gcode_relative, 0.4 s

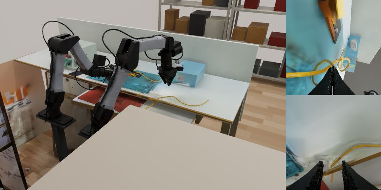R 436 -286 133, 13 -4 -99, -43 -90 -2, 30. L 466 37 94, 82 -45 -36, 32 -16 93, 2. Camera -669 -777 724, 75 44 -49, 51 -86 0

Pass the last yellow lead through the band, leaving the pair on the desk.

T1 G91 G1 X-4.0 Y-8.1 Z-7.5 A0.8 B1.3 C-8.0 S31.4
T2 G91 G1 X0.0 Y0.0 Z0.0 A0.0 B0.0 C0.0 S0.0
